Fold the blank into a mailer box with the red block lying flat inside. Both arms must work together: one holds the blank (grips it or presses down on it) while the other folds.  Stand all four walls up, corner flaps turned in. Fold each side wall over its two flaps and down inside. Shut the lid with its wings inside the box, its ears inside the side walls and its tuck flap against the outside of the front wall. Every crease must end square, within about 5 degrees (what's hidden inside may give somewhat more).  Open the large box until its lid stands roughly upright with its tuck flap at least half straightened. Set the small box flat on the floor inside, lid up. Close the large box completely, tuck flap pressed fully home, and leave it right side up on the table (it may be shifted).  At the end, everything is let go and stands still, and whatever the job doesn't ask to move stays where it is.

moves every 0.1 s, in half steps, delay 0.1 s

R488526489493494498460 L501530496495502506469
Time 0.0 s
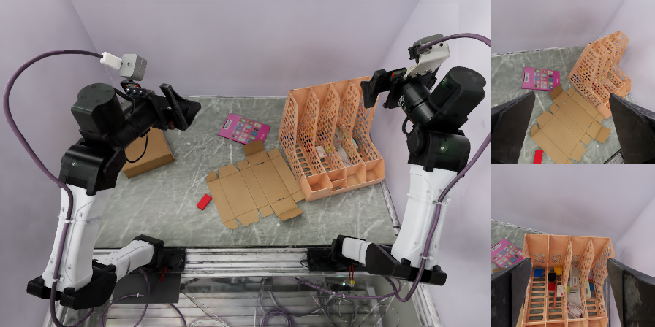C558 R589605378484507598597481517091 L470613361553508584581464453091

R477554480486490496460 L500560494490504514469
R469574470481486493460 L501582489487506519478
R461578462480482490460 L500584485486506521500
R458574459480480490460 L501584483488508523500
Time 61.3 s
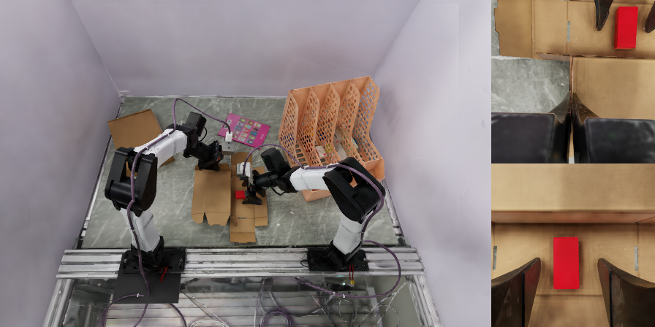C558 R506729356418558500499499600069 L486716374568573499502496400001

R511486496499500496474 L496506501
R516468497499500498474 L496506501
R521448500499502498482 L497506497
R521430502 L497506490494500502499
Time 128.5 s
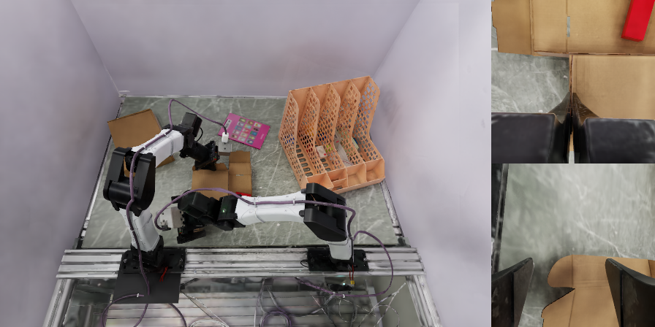C558 R459713326431570519483459589087 L483717375568574500502498400001

R532550507500508487500
R527542506501506489500
R525536507499506492500
R525534507499506492500
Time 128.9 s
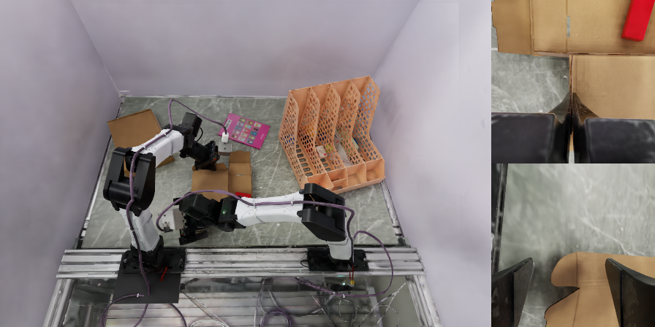C558 R460716326432571519482459590087 L483717375568574500502498400001

R525534507499506492500
R525532507499506490500
R523528505499506492500
R514518506500506494500
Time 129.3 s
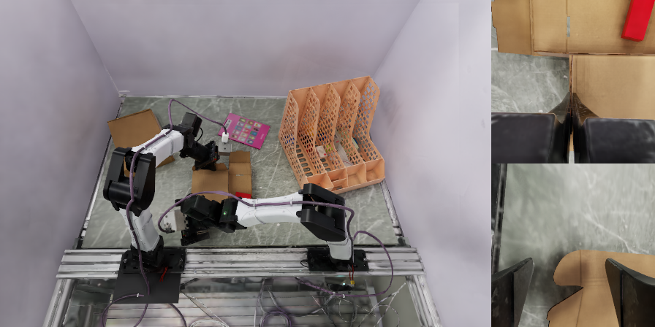C558 R461718326433572519482459590087 L483717375568574500502498400001

R509512503501504496500
R505506503
hold
R501498508495502497460
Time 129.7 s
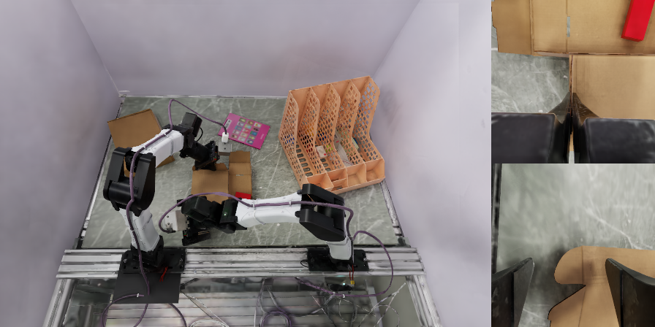C558 R463720327435573521484459590087 L483717375568574500502498400001

R499494515489502497460
R495486516476506497460
R490472520464510499460
R484462516456512501460
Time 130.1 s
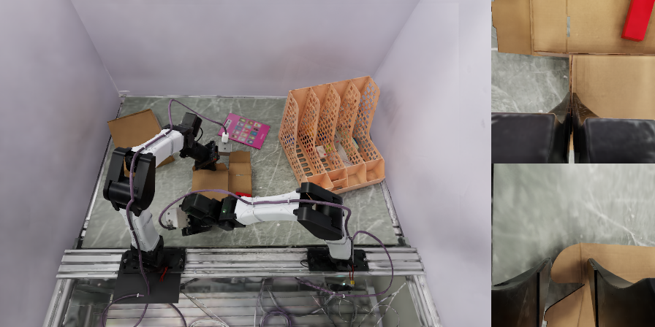C558 R464721329437576519485465592037 L483717375568574500502499400001

R488464514454512500471
R496478508451510499493
R501488497451508497500
R501486497461508498500
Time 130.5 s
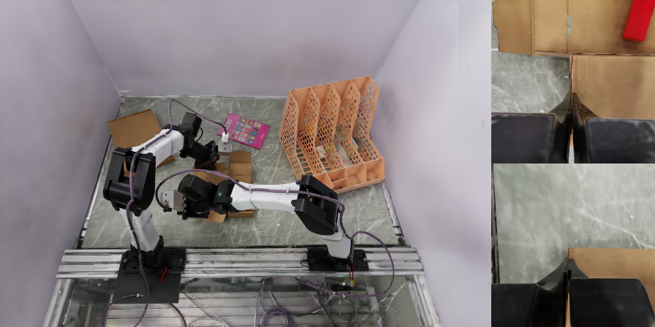C558 R461718332438578508493484598001 L483717375568574500502499400001

R501486497470506499500
R501486496481502500500
R501486496487498500500
R501486496491498499500
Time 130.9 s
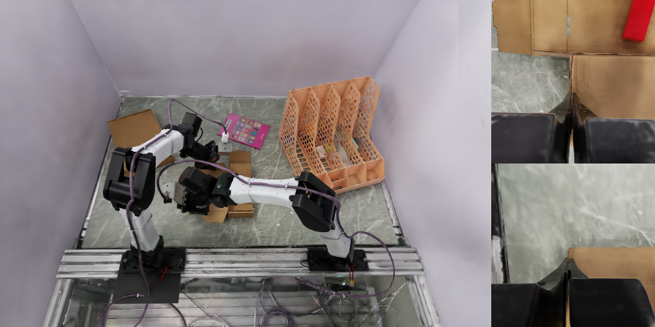C558 R462718333438579502497496600001 L483717375568574500502498400001

R501486496494496500500
R499486496494496500500
R499488496494496502500
R499490498
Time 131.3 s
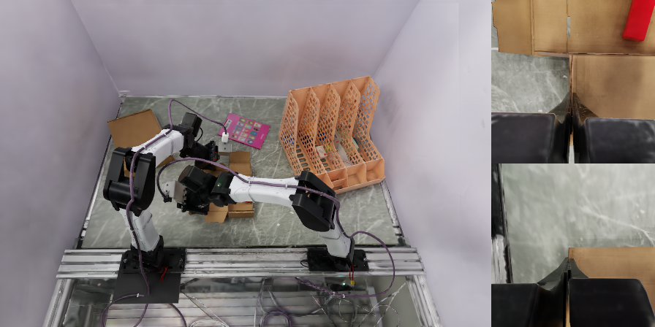C558 R462717332439579499497498600001 L482717375568574500502498400001

R499496498
hold
R497496499
hold
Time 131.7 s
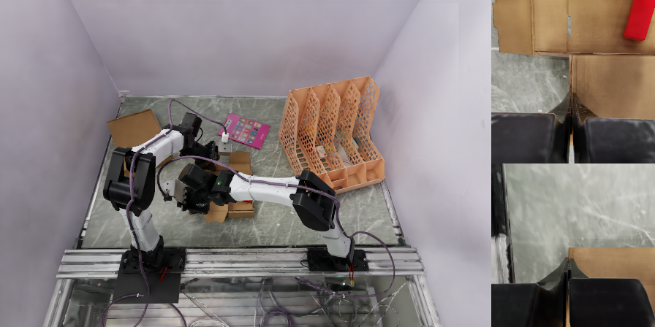C558 R462717332438579498496500600001 L482717375568574500502498400001

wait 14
R498496501502500499530
R498494501502500499530
R498494501500500500525
R503498501
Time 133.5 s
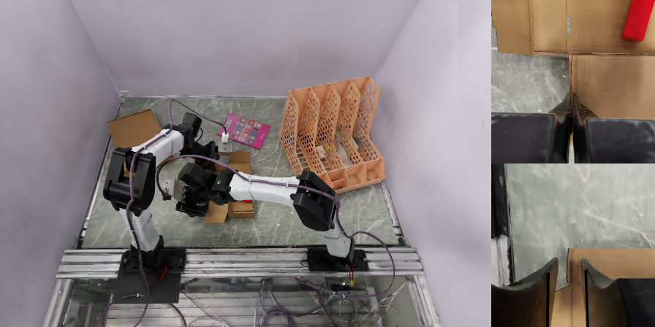C558 R461715332437578498496500600029 L482717375568574499502497400001

R506504498
R506506498
R506508498
R506508500
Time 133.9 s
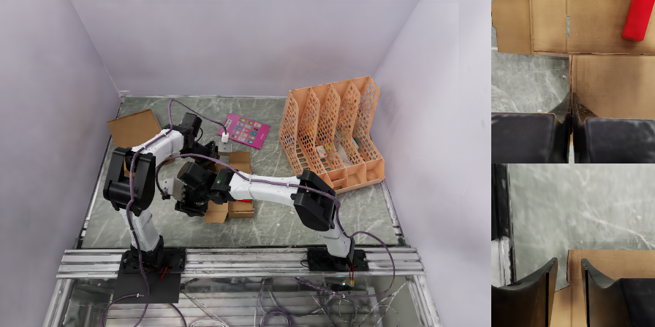C558 R460714332437578497496500600030 L482717375568574499502497400001

R506508500
R506508500
R504508499
R504508499
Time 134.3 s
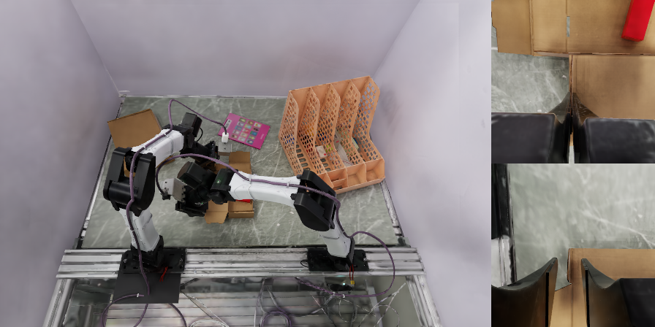C558 R461714332438578497496500600030 L482717375568574499502497400001

R503506501
R503506501
R503506501
R502506499
R503506501
R503506501
R503506501
R503506501
R503506501
R502506499
R502504499
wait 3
R497490497506500500540
R494480495510498499540
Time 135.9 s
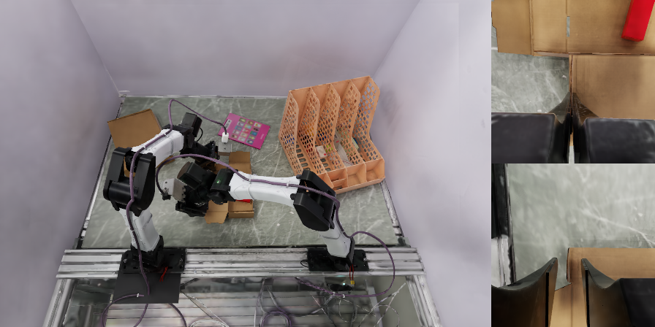C558 R461715332438579498496500600036 L482717375568574499502497400001

R491468497515496500540
R487454492517494501520
R506450492525494511515
R531452492531494519505
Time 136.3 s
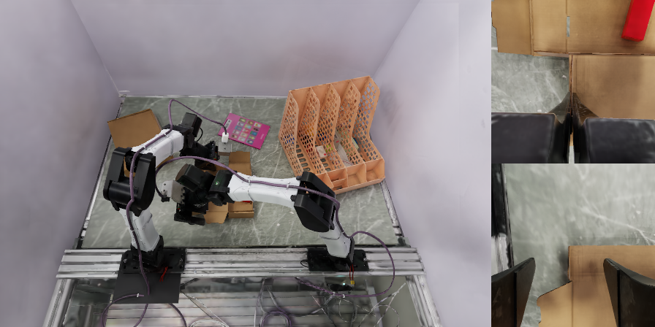C558 R461714332440580501496495600085 L482717375568574499502497400001

R554454493536494528500
R552432498542494539500
R533414504545494549500
R529418505545496549500
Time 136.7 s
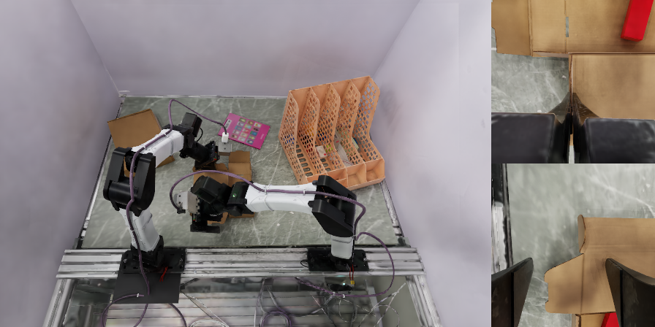C558 R474716328438578508493484599088 L483717375568574499502497400001

R527424504545496549500
R530430503544496547500
R511432507535496539500
R488444510527498533500
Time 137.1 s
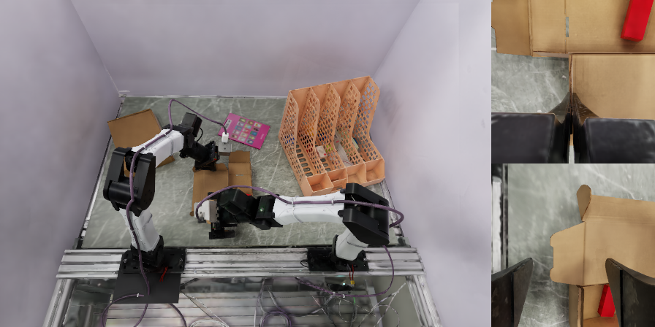C558 R484714327428567519494468594088 L483717375568574499502497400001

R471458513519498527500
R475484508512498519500
R480500504509498514500
R482500504508498512500
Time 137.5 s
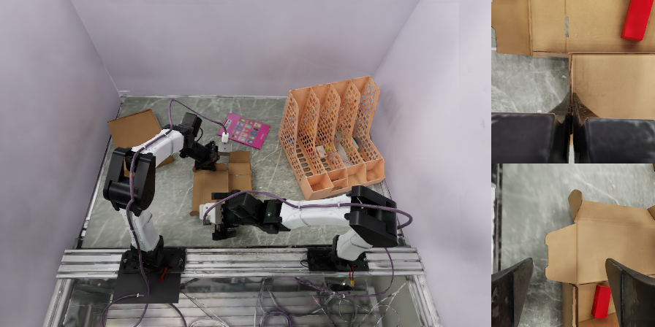C558 R484712328423560523497461592088 L483717375568574499502497400001

R484502503507498510500
R486500502507498510500
R484496503507498510500
R484500503507498508500
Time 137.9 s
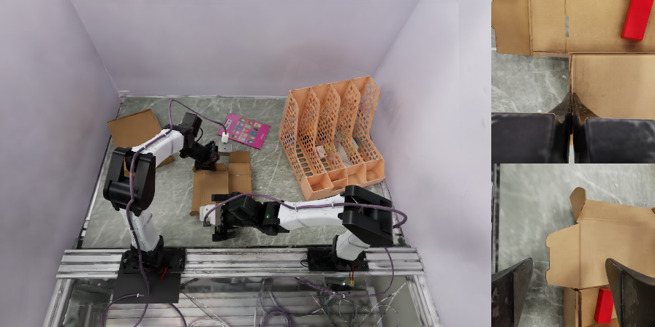C558 R483715328423559523497460592088 L483717375568574499502497400001

R486500502505498509500
R486502502505498509500
R488498502505498509500
R488492502505498509500
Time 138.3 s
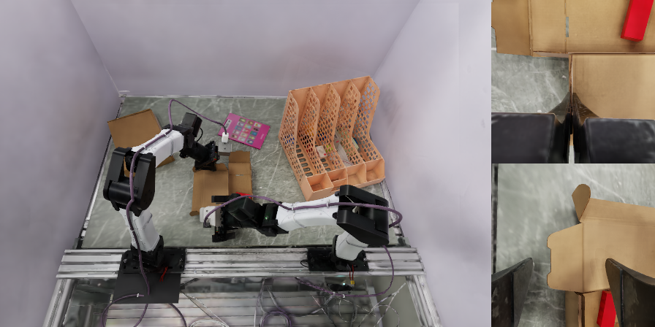C558 R483718328423559523497460592088 L483717375568574499502497400001

R488486502505498509500
R488484502505498509500
R488484502505498509500
R490484501505498509500
